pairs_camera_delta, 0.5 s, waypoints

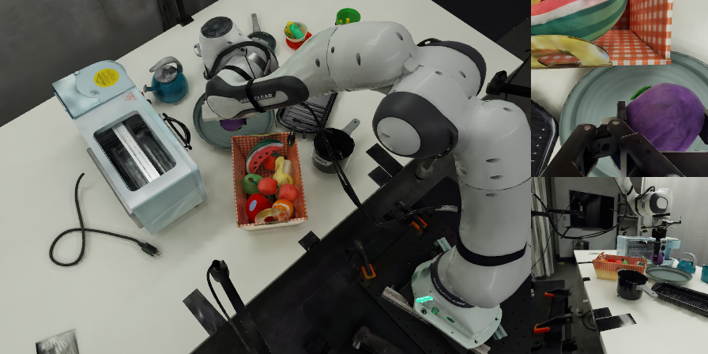R -90 -156 1147, 3 45 89, -100 7 0, 62. Camera 1059, -1 -45 -89

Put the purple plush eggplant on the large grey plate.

position x=-4 y=-2 z=+7 rotation rx=-0.2 ry=-0.9 rz=-0.7 grip=-39
